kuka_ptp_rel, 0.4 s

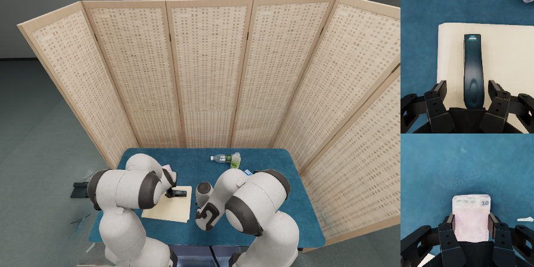R joints 32 10 8 -160 -10 170 68, 276 -2 25, 1 0 -100, -90 -44 0, 45. L joints -10 7 6 -155 -47 158 81, 388 211 51, 1 -27 -96, -100 -5 0, 62. Camera -101 -14 1144, 68 5 -73, 5 -100 -2

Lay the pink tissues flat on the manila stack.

R: PTP_REL {A1 2.82, A2 -3.46, A3 3.93, A4 6.28, A5 3.68, A6 -9.76, A7 3.00}
R: GRIP(4.6)
L: PTP_REL {A1 6.91, A2 -14.92, A3 1.96, A4 -1.18, A5 20.34, A6 -8.91, A7 -26.34}
